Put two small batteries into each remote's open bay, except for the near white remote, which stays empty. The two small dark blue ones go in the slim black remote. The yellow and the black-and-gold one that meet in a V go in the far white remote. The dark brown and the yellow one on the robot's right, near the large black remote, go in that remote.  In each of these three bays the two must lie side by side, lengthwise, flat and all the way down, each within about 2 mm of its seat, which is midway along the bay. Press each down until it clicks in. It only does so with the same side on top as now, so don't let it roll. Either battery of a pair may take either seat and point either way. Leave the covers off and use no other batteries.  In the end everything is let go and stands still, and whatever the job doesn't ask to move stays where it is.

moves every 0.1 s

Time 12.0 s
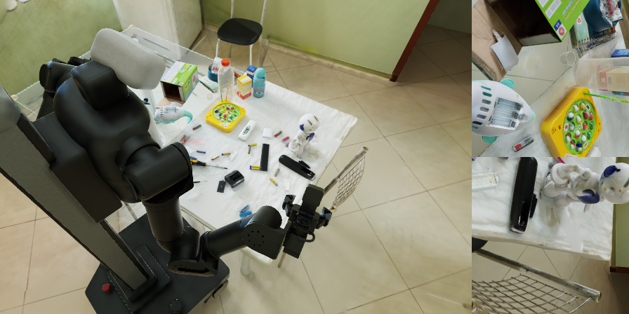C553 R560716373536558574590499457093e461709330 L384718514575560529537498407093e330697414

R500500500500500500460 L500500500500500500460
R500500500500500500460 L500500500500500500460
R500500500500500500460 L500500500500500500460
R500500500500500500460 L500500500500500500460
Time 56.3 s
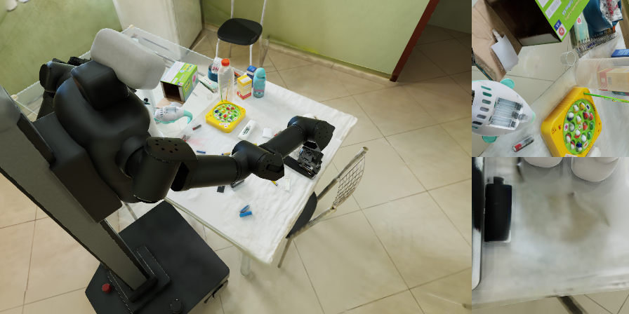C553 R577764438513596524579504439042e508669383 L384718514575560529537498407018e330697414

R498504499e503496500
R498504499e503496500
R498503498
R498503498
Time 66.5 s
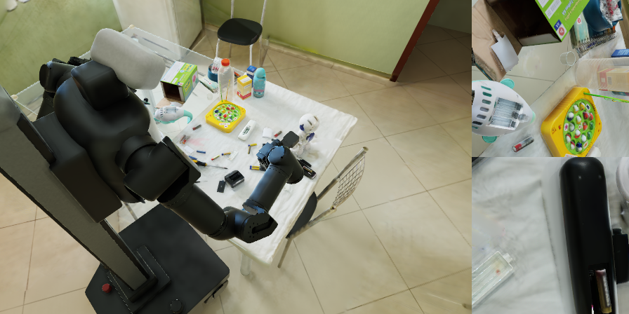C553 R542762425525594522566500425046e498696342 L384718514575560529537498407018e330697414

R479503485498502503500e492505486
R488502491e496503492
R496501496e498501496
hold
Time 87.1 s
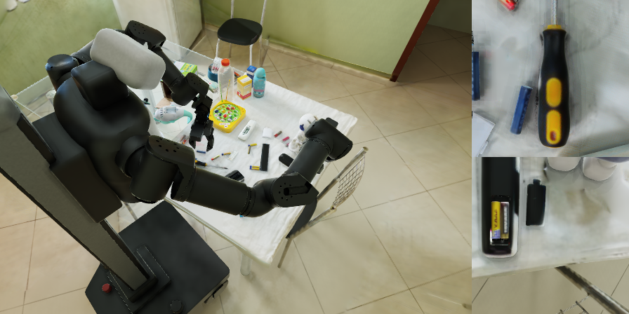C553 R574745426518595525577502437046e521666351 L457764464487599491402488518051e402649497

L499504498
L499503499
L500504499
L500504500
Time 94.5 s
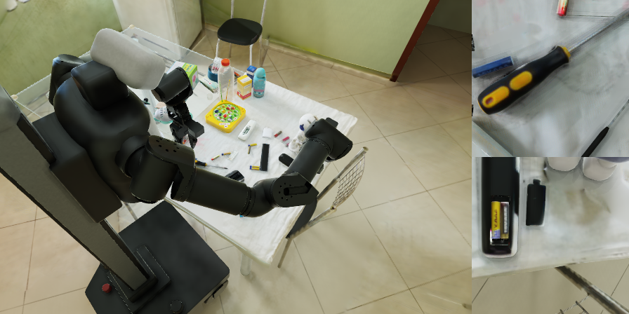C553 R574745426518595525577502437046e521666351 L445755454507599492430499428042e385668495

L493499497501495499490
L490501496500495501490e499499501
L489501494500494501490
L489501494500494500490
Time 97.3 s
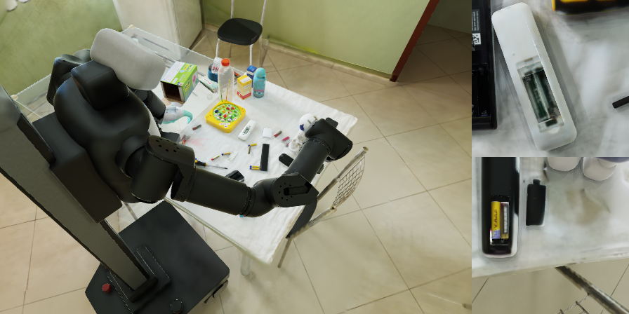C553 R574745426518595525577502437046e521666351 L419759436511599497473500404042e367669496

L493502496
L494502495499498500490
L495501497
L494501497500499501490e499498501
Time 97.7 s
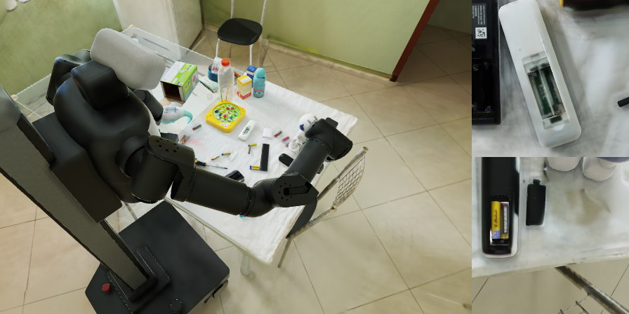C553 R574745426518595525577502437046e521666351 L417759435511599497476500403042e365670495

L495501497500499501490e500498501
L495501496500499500490
L495501496
L494502496499498501490
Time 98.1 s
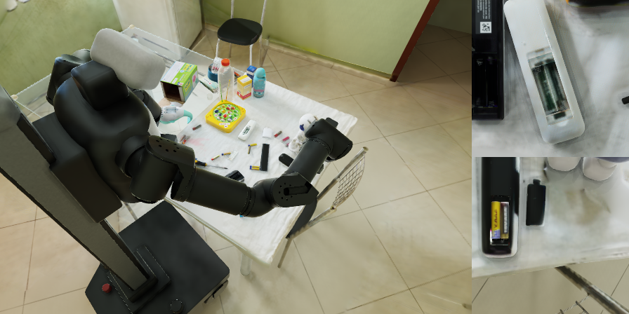C553 R574745426518595525577502437046e521666351 L416759434511599498477500403042e365670495

L495502497
L495501498
L495501498500499500490
L495501497
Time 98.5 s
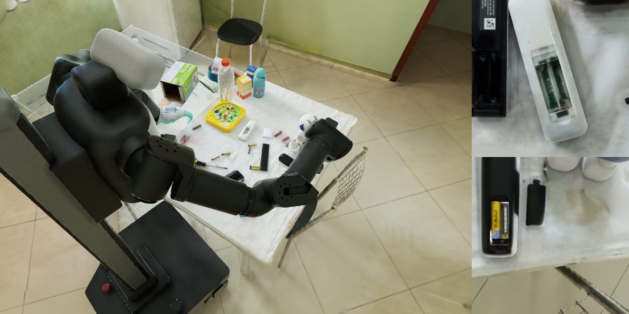C553 R574745426518595525577502437046e521666351 L415760434511599498479500402042e364670495

L496501498
L498501499
hold
hold
L498500499
L498500499
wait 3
L501501500
L502503500
L502504499
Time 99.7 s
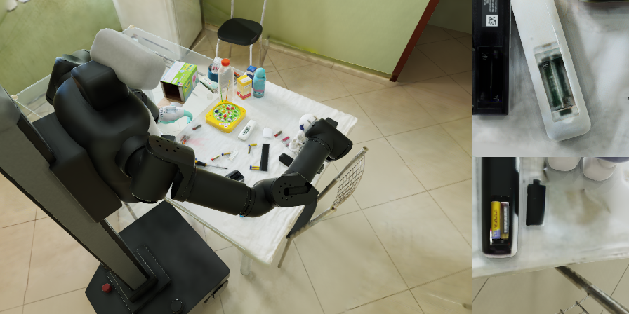C553 R574745426518595525577502437046e521666351 L415761433511599498479500402042e364670495

L502503499
L502502499
L503503500
L503503499
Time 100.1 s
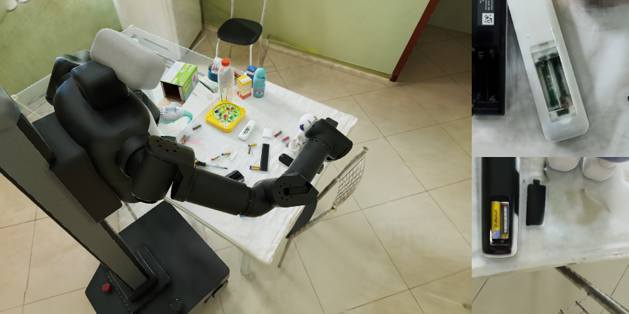C553 R574745426518595525577502437046e521666351 L415762433511599497479500402042e365671495

L503503499
L503503499
L503503499
L502503499
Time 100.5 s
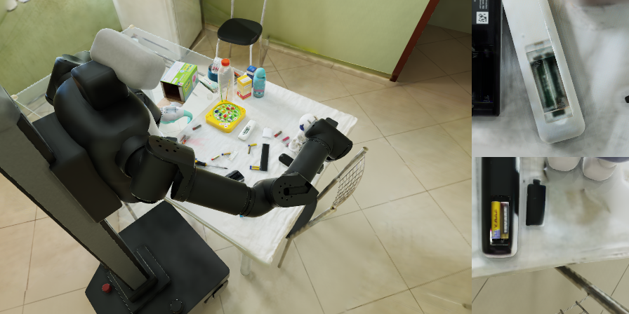C553 R574745426518595525577502437046e521666351 L416763433511599498479500402042e365672494

L502504499
L501504500
L501504500
L501503500
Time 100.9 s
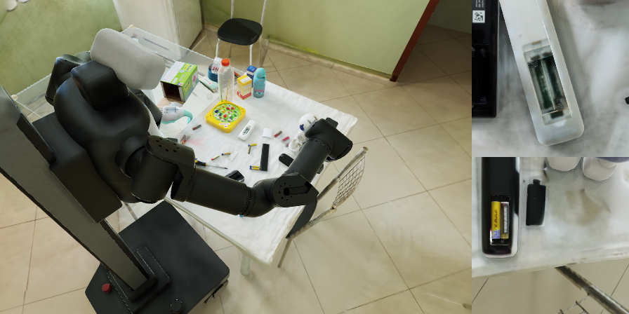C553 R574745426518595525577502437046e521666351 L416764433511599497479500402042e366672494

L501503499
L501504499
L500503499
L500503499
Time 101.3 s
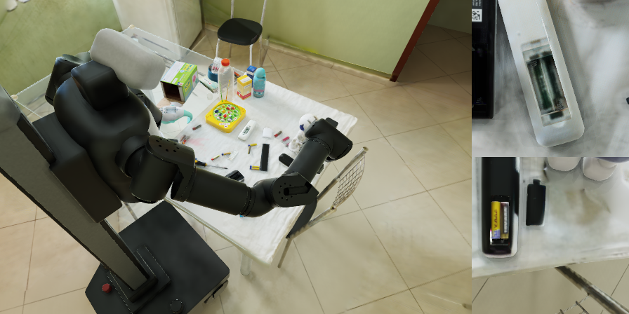C553 R574745426518595525577502437046e521666351 L417765433511599498479500402042e366673494

L500504499
L500503500
L500502500
L500503499
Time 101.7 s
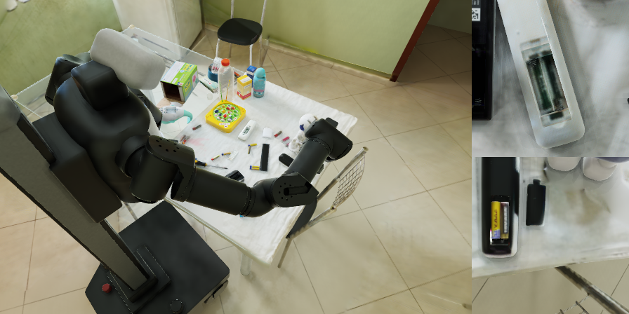C553 R574745426518595525577502437046e521666351 L417766433511599497479500402042e366673494

L499503499
L499503499
hold
hold
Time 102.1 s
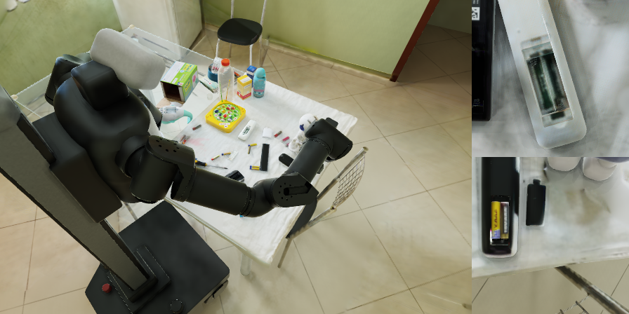C553 R574745426518595525577502437046e521666351 L416767433511599498479500402042e366673493

hold
hold
L500501500500499500514
L500501500500499500505
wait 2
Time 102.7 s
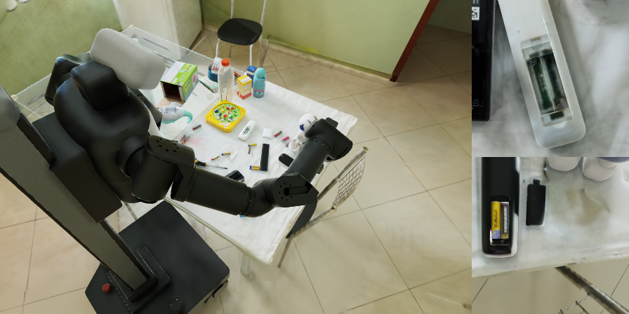C553 R574745426518595525577502437046e521666351 L416767433511599498480500402046e366673493

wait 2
L500495500
L500489500
L504485502500495499500
L508484505500490499500
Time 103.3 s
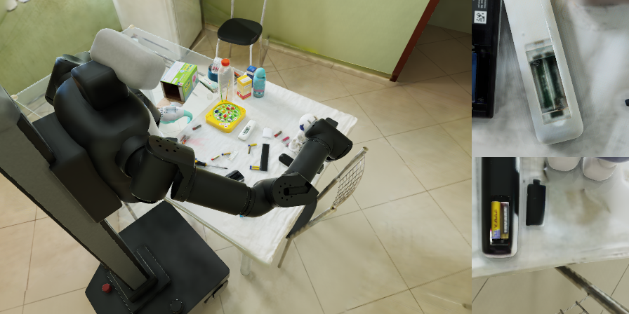C553 R574745426518595525577502437046e521666351 L416764432511599498483499402046e365672494

L509487507499486499500
L511490508499483498500
L511491508499482498500
L510491506499482498500
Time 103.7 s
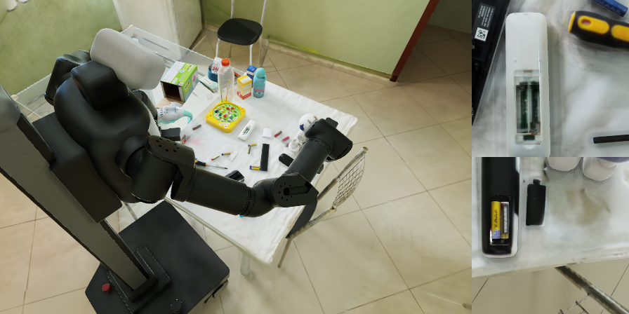C553 R574745426518595525577502437046e521666351 L420759435513599499509498400046e360670494

L510491507499482498500
L509492506499482499500
L510492507499481498500
L510491506499481498500e495495502
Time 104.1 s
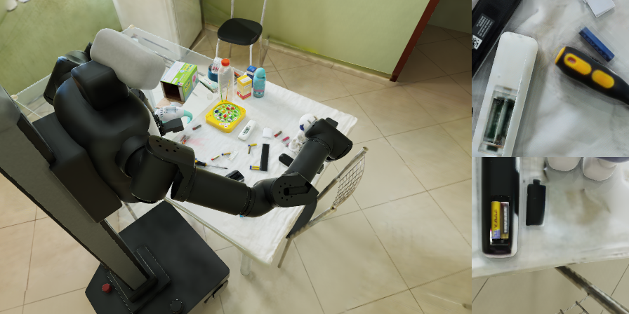C553 R574745426518595525577502437046e521666351 L425755438516599501536496407046e356670494

L509491507499482499500e497494502
L509491507499483499500
L505495504499490499500
L501498500
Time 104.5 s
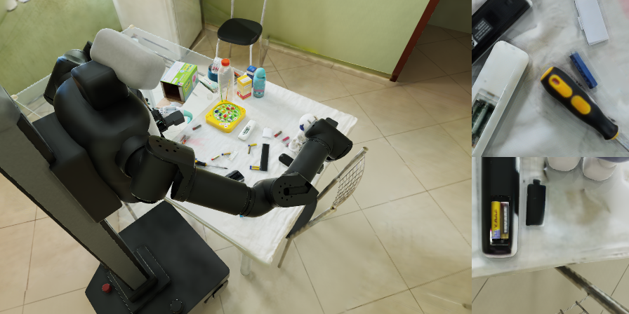C553 R574745426518595525577502437046e521666351 L427753440516599503552494415046e355669494

hold
hold
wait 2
L504500501500498500500e502500500
L511503503499493499500e506502501
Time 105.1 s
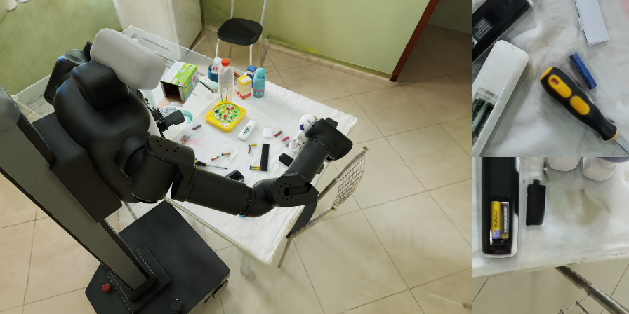C553 R574745426518595525577502437046e521666351 L428753440517599503555493417046e356669494

L520506507498487499500e511503501
L525508511497482499500e516504502
L530509515498478498500e520504502
L529510519499477499500e522504501
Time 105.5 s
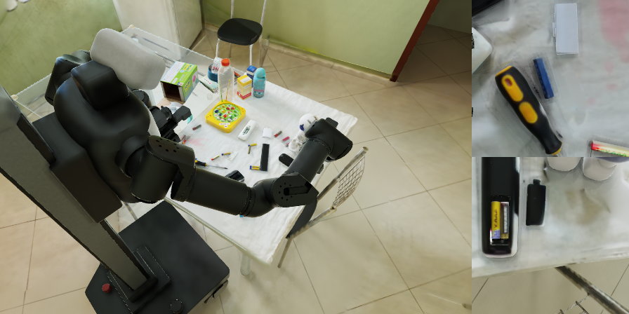C553 R574745426518595525577502437046e521666351 L439756446518598504576489436046e362671494

L527511520499478499500e522504501
L524509522500480499500e519503501
L517507519501485499500e516502501
L511504512501491499500e510501500
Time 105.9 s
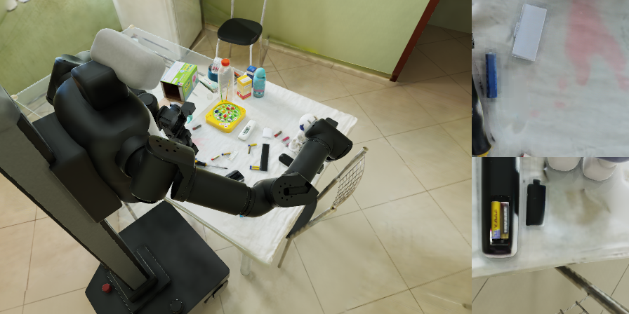C553 R574745426518595525577502437046e521666351 L447759453518598509589488457046e368672495

L504502504500497500500e505500500
hold
hold
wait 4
L500502500500500500505
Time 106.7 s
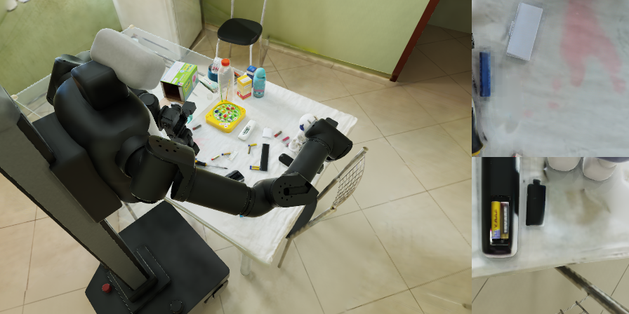C553 R574745426518595525577502437046e521666351 L448759454518598509591488459046e370672495

L501503501500500500505
L500504501
L500504501
L500504501
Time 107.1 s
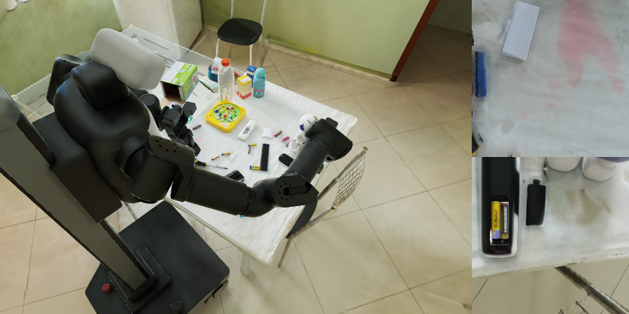C553 R574745426518595525577502437046e521666351 L448760455518598509590487459050e370672495

L500503501
L500503500e504496502
L500504500e505496502
L500503503
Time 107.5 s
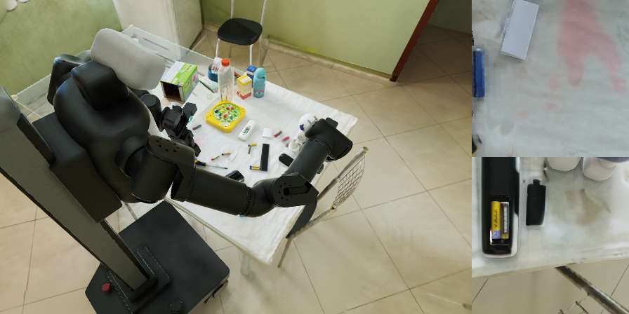C553 R574745426518595525577502437046e521666351 L448762455518598509590487459050e371671495

L500503503
L500503502499500501500
L500503502
L502502503
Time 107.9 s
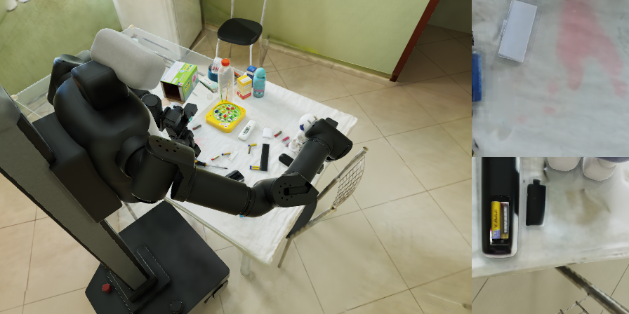C553 R574745426518595525577502437046e521666351 L448763456517598508590488459050e371671495

L502502503
L502503502
L502503502
L501503501
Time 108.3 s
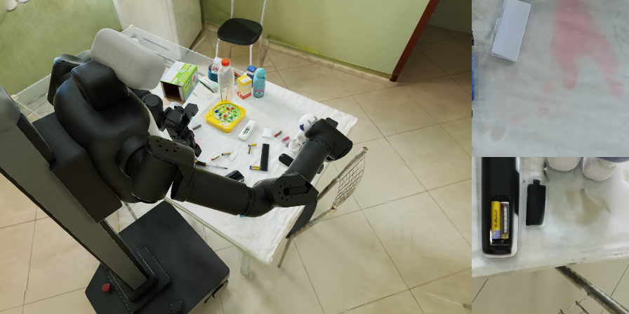C553 R574745426518595525577502437046e521666351 L449764457517598508590488459050e372671495

L500502501
L500503500
L500504500
L499504499
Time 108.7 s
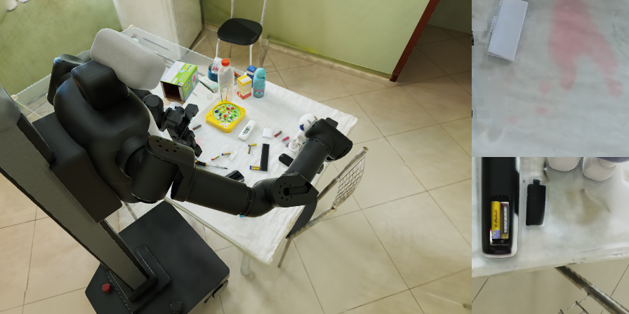C553 R574745426518595525577502437046e521666351 L449765457517598508591488459050e372671495

L499504499
L499505499
L500505500
L499504499
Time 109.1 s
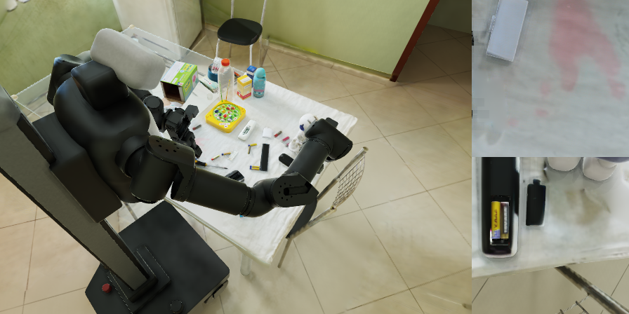C553 R574745426518595525577502437046e521666351 L449767457517598508590488459050e372672495

L499504499
L499504499
L500504500
L500504500
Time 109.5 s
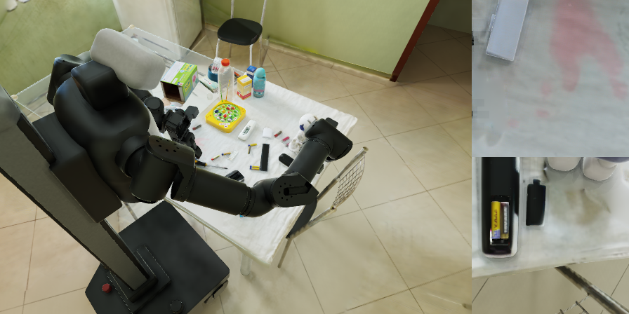C553 R574745426518595525577502437046e521666351 L449768456517598508590488459052e372672495

L500500500
hold
L500499500
hold
L499499500501500503500
L499498499503500506500
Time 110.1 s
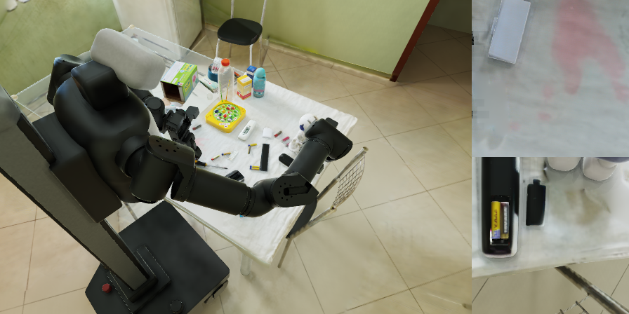C553 R574745426518595525577502437046e521666351 L448768456515599509591490459052e373672494

L501497499504500507500
L501498499503501507500
L501499500502500504500
L502499501
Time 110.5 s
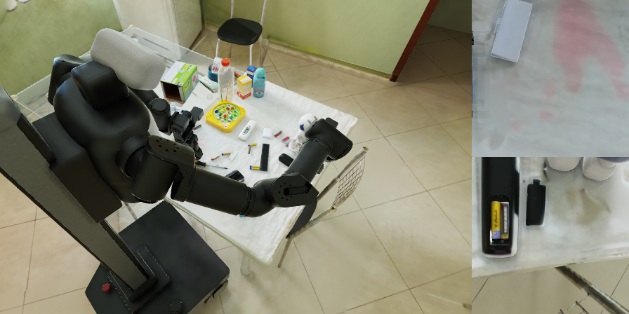C553 R574745426518595525577502437046e521666351 L448767456506599513591500458052e380673494

Le503497502
hold
hold
hold
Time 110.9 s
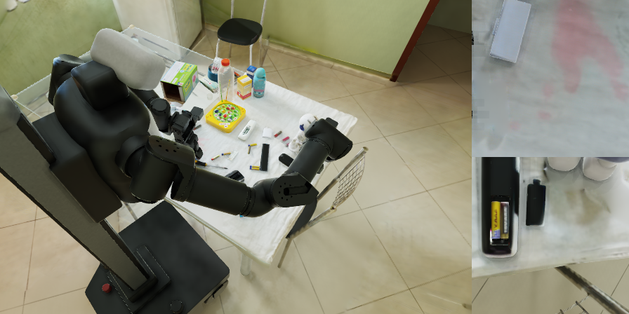C553 R574745426518595525577502437046e521666351 L448767456506599513591500458052e380673494

hold
L500500500500500500460
L500500500500500500460
L500500500500500500460
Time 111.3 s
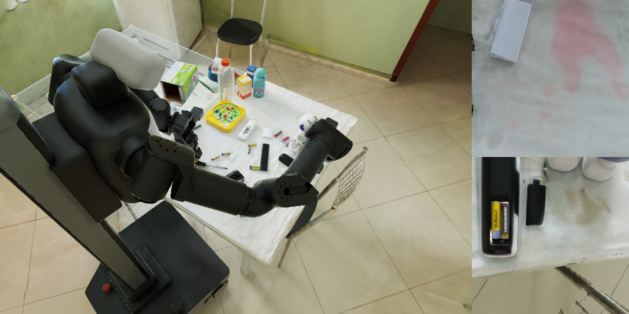C553 R574745426518595525577502437046e521666351 L449767456506599513591500459042e380673494

L500500500500500500460
L500500500500500500460
L500500500500500500460
L500494500
L500488500
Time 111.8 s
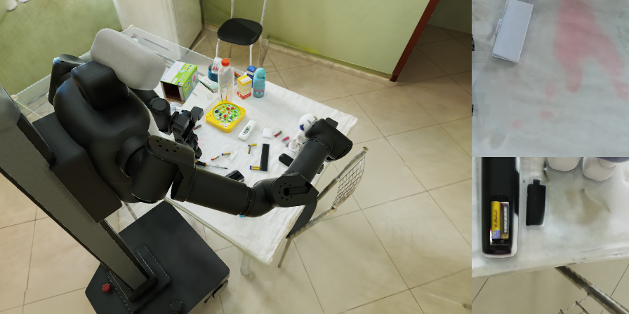C553 R574745426518595525577502437046e521666351 L448767456506599513591500458042e380672494

L498485499500505500490
L497485499500510499490
L494488498500514500490e499479510
L492492497500517500490e500478510
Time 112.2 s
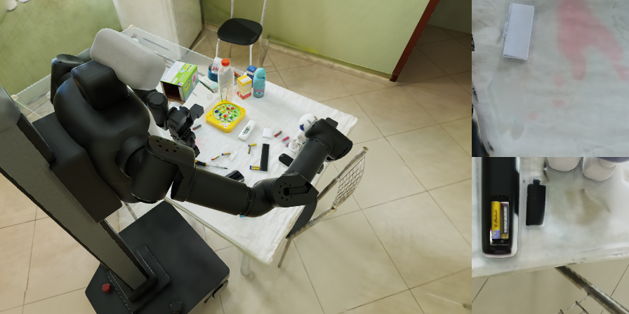C553 R574745426518595525577502437046e521666351 L447761454508599511583499444042e379667497

L491492497501519500490
L490493497501518500490
L492493496500518500490
L491493497500518500490
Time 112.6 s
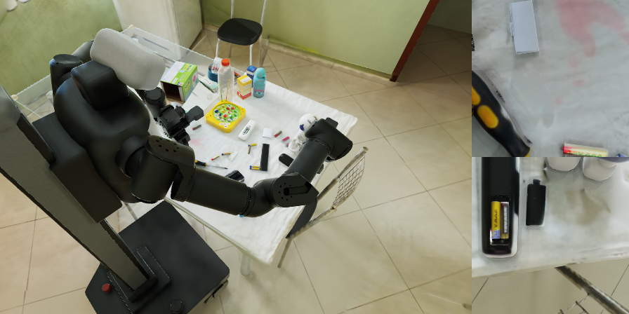C553 R574745426518595525577502437046e521666351 L443758452511599508565499424042e378660499

L492493498501518500490
L492493497501518500490
L492492496500518500490
L492492496500518500490
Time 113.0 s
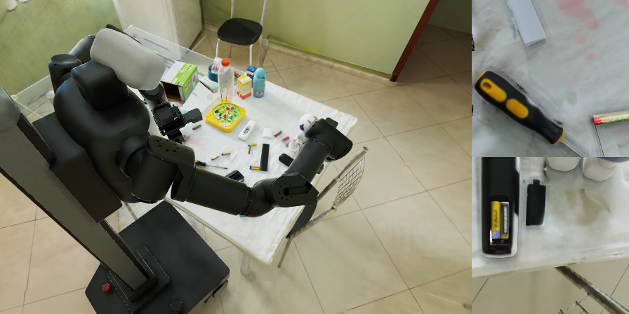C553 R574745426518595525577502437046e521666351 L440755449513599505542499409042e378656501

L496496499501511500490
L499499501
hold
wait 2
L497501499500502500490e498500500
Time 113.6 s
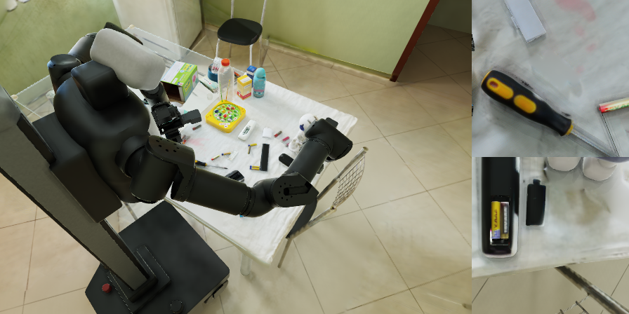C553 R574745426518595525577502437047e521666351 L439754449513599505536500407042e378654501

L489504492501509499490e496501500
L478508483501517498490e494502500
L467511474500523499490e493503499
L460511471499525499490e492504499
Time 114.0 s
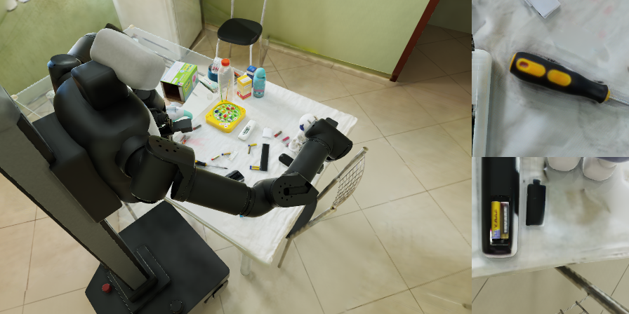C553 R574745426518595525577502437047e521666351 L431757442518598503510501401042e376655501

L458509471499525499490e491504499
L459507474499523500490e492504499
L467504478499519501490e494504499
L479502486499511501490e496502499
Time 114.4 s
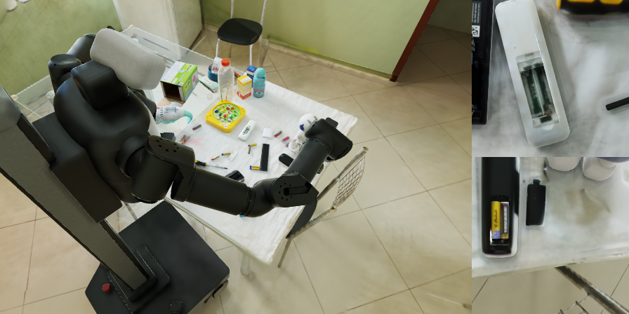C553 R574745426518595525577502437047e521666351 L418760433519598497480501402042e373656501

L491501493499504500490e497500500
L496500498
L499500500
hold
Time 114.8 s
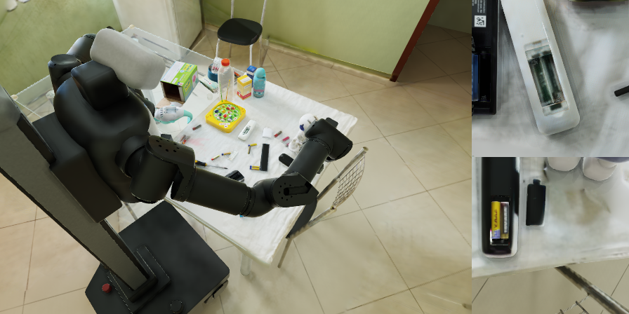C553 R574745426518595525577502437047e521666351 L416760432519598496478500402042e373657501

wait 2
L501501500
L501502500
L502503499
L502504498
L503503498
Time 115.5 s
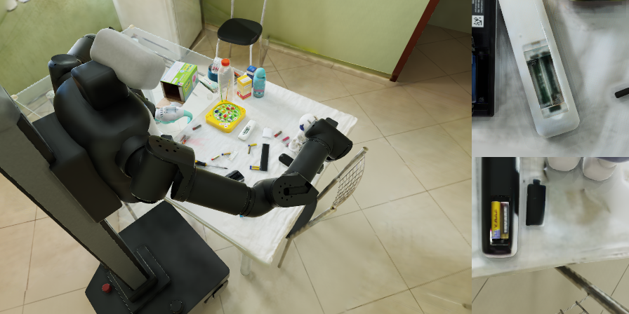C553 R574745426518595525577502437047e521666351 L417761432519598496478500402042e374657501

L503502498
L503502498
L502503498
L503503499
